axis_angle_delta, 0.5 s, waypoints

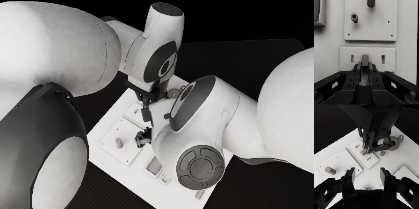R 460 -6 120, 57 16 -81, 27 -96 0, 48. L 563 19 37, -20 14 -97, 56 83 0, 11. Camera 156 5 771, 50 -1 -87, -2 -100 0

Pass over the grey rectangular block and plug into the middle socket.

right position: 0.0 0.0 0.0; gripper: 4.8
left position: 0.0 0.0 0.0; gripper: 3.2
